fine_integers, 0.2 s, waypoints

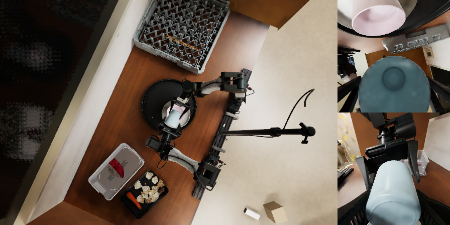R 327 32 179, 8 99 -7, 100 -8 -2, 64. L 328 78 172, 7 -91 -41, 97 -3 24, 93. Camera 317 151 1511, 4 -9 -100, -92 -39 0
32657,3160,17947,-13314,-12009,-12155,6443,32777,7783,17175,16017,13287,-7738,9298

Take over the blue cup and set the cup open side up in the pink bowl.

32657,3160,17947,-13318,-12011,-12157,5774,32778,7783,17175,16018,13286,-7737,9143
